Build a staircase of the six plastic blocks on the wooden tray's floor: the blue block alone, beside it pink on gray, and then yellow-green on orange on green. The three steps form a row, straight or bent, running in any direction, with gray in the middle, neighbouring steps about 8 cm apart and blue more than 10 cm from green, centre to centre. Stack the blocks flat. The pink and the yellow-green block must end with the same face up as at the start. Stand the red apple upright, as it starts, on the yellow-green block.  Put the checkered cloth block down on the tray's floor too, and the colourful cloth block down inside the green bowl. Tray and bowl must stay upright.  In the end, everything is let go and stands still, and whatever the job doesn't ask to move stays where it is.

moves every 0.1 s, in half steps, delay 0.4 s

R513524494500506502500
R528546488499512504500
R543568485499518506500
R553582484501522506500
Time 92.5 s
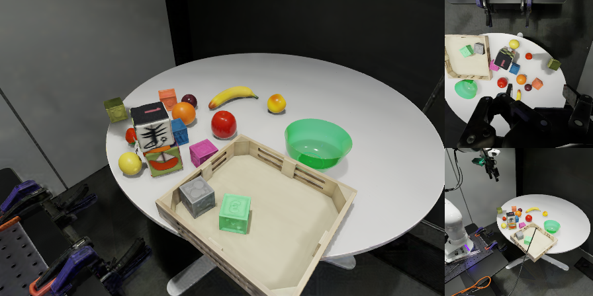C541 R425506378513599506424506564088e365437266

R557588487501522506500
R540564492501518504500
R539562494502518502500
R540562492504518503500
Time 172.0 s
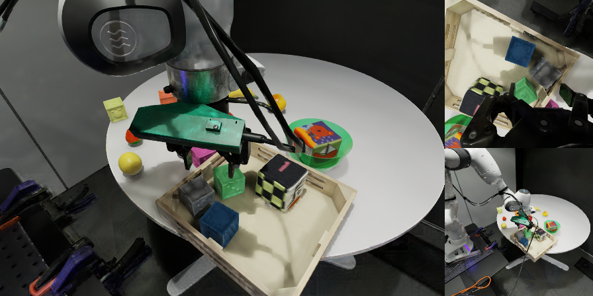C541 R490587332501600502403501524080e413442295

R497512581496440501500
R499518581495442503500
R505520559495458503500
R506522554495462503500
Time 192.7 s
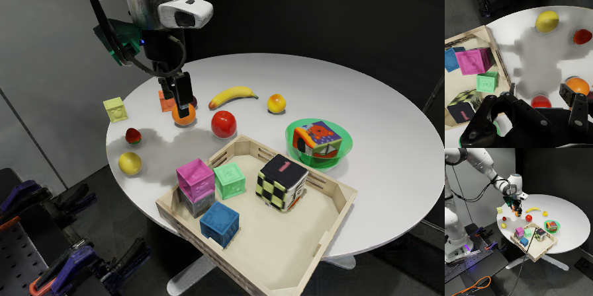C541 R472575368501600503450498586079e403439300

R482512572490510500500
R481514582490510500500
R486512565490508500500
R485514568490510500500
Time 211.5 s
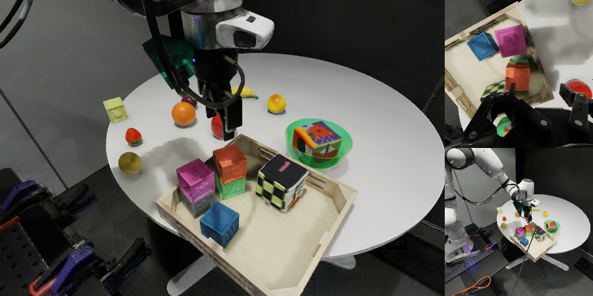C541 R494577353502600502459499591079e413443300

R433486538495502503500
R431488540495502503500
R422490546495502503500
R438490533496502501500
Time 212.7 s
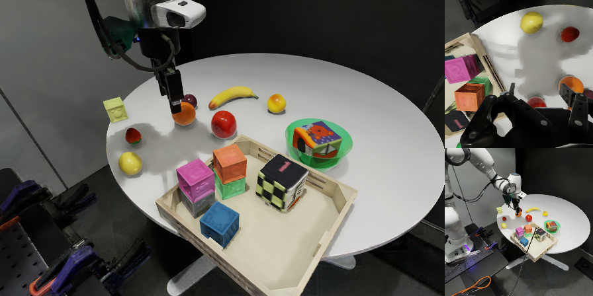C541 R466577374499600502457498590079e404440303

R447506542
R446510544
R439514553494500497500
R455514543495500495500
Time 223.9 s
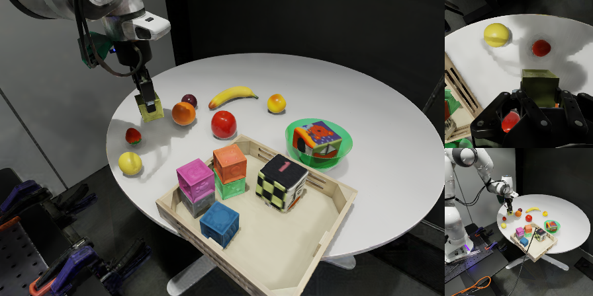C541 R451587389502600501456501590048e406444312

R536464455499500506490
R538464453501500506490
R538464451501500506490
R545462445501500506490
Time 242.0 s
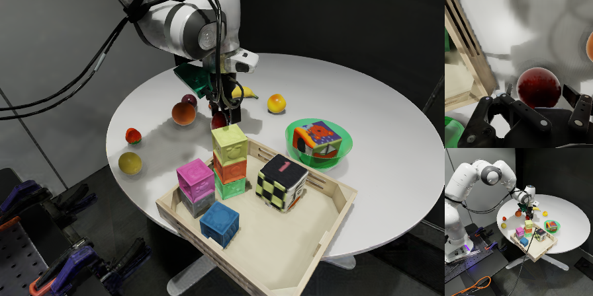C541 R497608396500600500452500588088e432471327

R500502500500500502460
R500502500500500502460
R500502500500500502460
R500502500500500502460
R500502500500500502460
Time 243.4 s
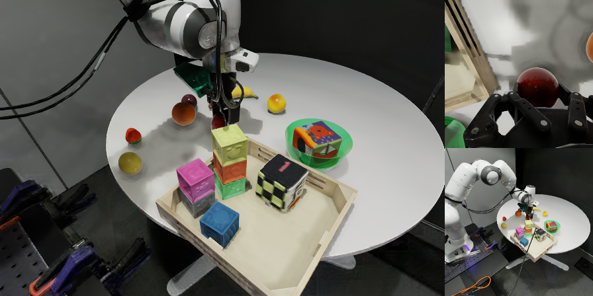C541 R497608395500600499452501588070e432471327

R500356447
R494354422
R490362401
R483372390
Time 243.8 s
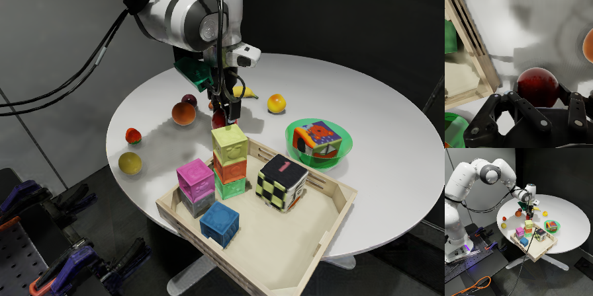C541 R497603395499600498453501588070e431468325

R483384382
R481392379
R482400374
R484404372
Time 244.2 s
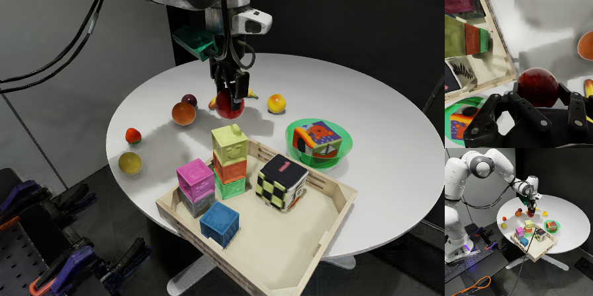C541 R501583385500600498453502588070e425457316

R484422386506498499490
R485440406506498499490
R485458431504498499490
R486470449
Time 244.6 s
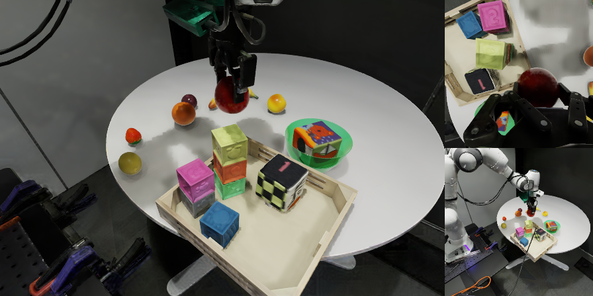C541 R501567367499600498453502588070e417447305

R488478464
R489484478
R493490481
R495494481
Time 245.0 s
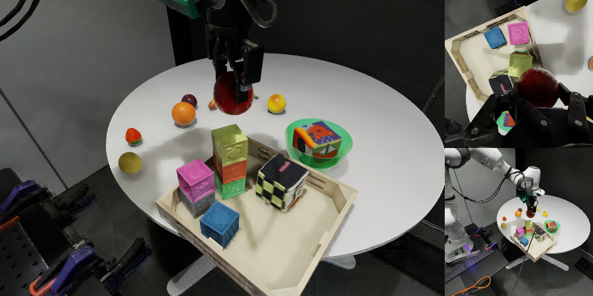C541 R501559352499600498453501588070e410441297

R495498481
R497498479507498497490
R497498481507498497490
R499496482507500497490
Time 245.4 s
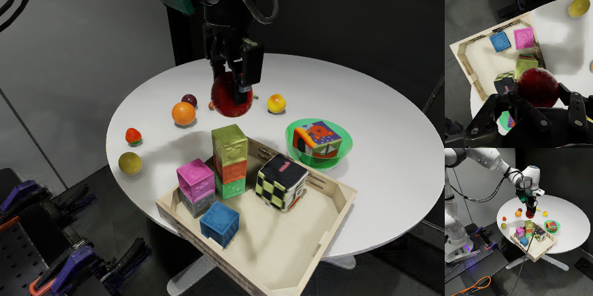C541 R501557348499600498452502588070e408440295

R500494488507500497490
R501494496507500495490
R500494502507498495490
R499494504507498495490
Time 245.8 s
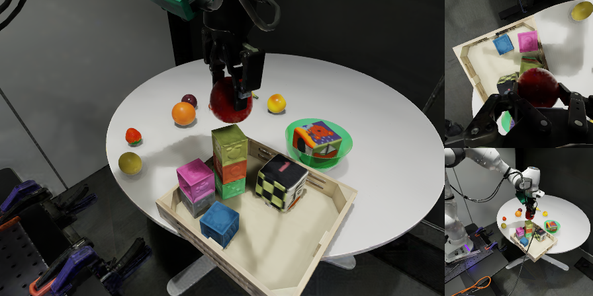C541 R500558345498600497452501588070e407439294

R501494504507498495490
R501494504507500495490
R503496505505500495490
R501498504
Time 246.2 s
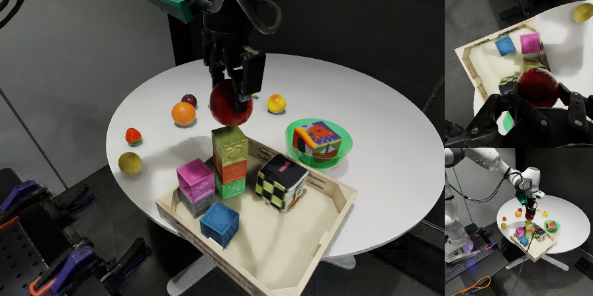C541 R500558343498600497452501588070e407439294

R499500504
R499500504
hold
hold
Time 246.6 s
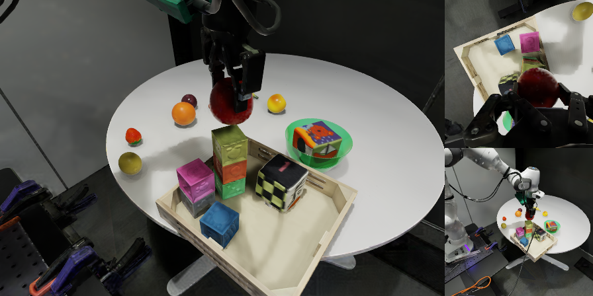C541 R500557343499600499452500588070e406439293

hold
hold
R502518500
R500530498
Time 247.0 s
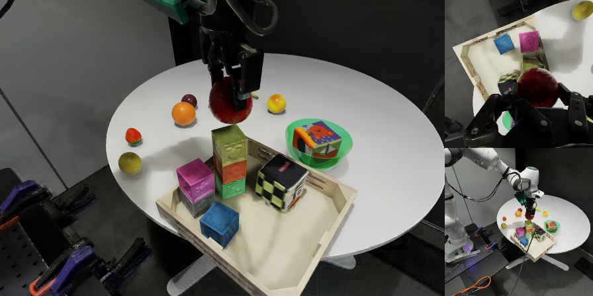C541 R500557344500600500452500588070e405439293

R500540498
R502538498
R504536501
R506532501
R506530503
R506528503
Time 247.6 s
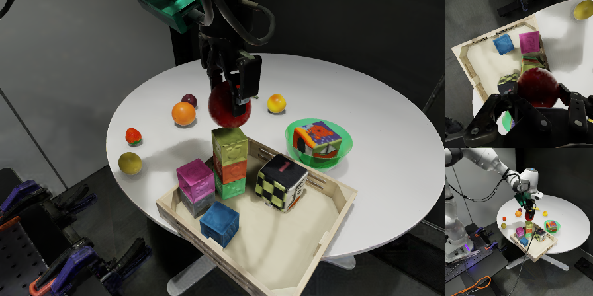C541 R499560343500600500452500588070e405439293

R506528503
R506528503
R506524503
R506518503
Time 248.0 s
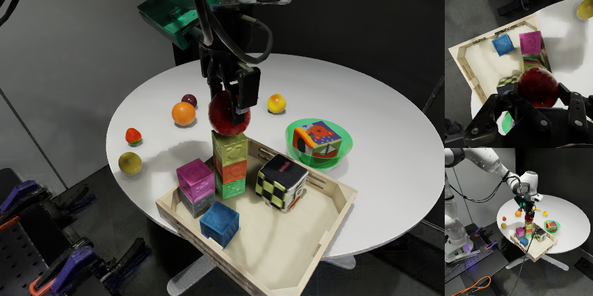C541 R499563343500600500452500588070e407439294

R506512503
R506510503
R506508503
R506508503
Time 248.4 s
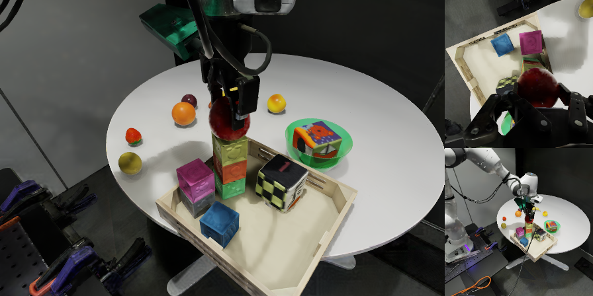C541 R499566343500600500452500588070e408440295

R506506503
R504502503
R504500503
R504500503
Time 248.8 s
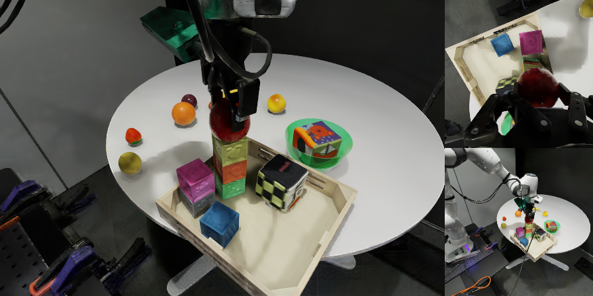C541 R499567343500600500452500588070e409440295

hold
hold
hold
hold
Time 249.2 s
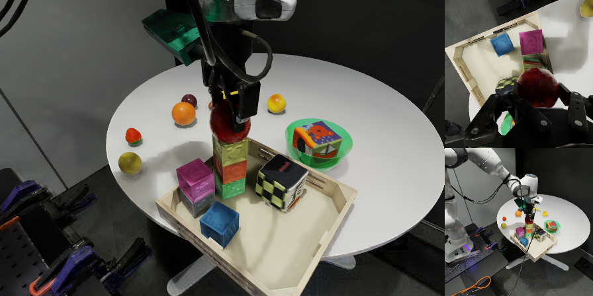C541 R500567343500600500452500588070e409440295

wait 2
R498498500500500500518
R498498500500500500518
R498498500500500500518
R498498500500500500512
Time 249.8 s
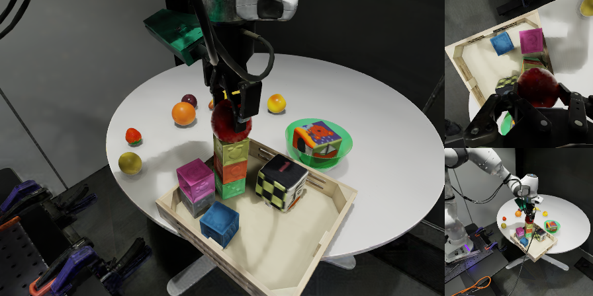C541 R500567343500600500452500588070e410441295

hold
hold
hold
hold
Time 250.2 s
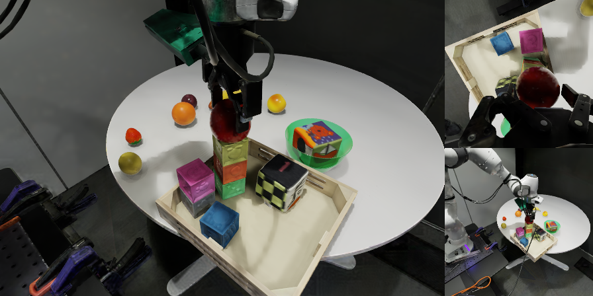C541 R500567343500600500452500588086e410441295

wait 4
R498478498
R498458498
R498424498
R494396497
R494386497
R493386495
R493424495
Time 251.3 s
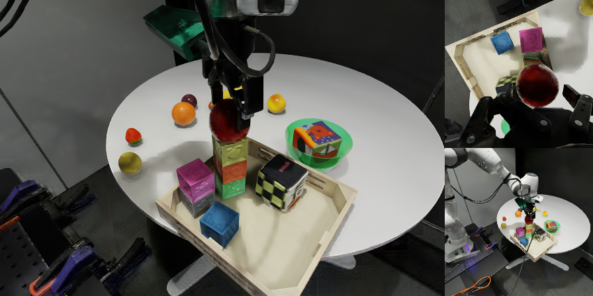C541 R501565344501600500452500588088e408440295

R493460495
R493490495
R495504495
R495506495
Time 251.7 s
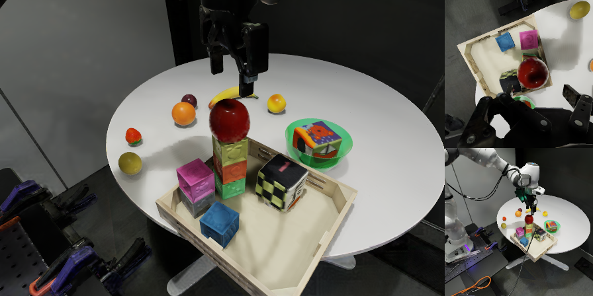C541 R501549344501600501452500588088e402438292

R498504498
hold
hold
hold
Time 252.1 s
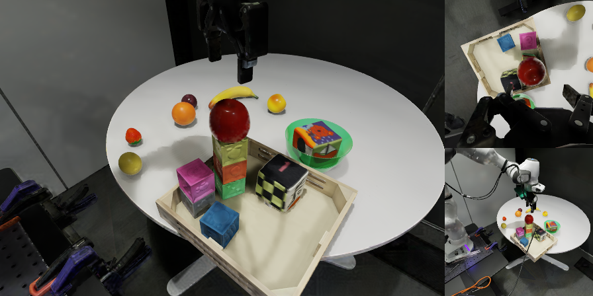C541 R500545344501600500452500588088e400437290

hold
hold
hold
hold
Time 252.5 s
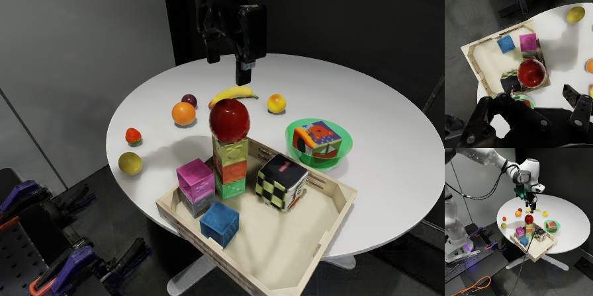C541 R500546343500600500452500588088e400437290

hold
hold
hold
hold
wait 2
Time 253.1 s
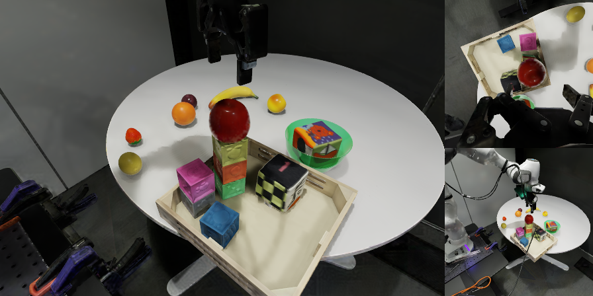C541 R500546343500600500452500588088e401437291

hold
hold
hold
hold
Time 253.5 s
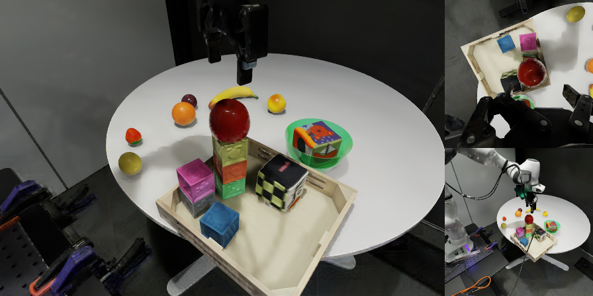C541 R500546343500600500452500588088e401437291

hold
hold
hold
hold
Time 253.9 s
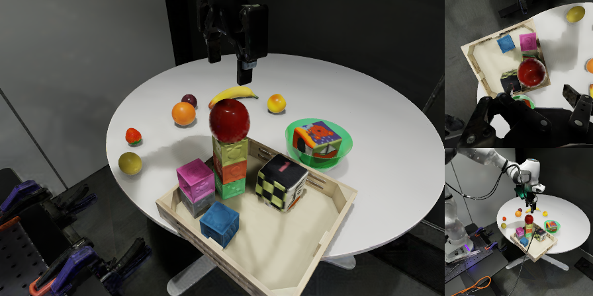C541 R500546343500600500452500588088e401437291

done
